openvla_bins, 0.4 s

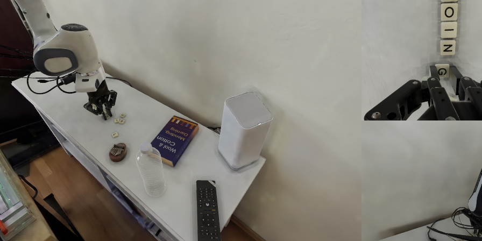R -303 -23 822, 2 73 69, 66 -53 54, 17. Camera 563, -3 -72 -70

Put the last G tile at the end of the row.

124 126 130 127 128 128 1
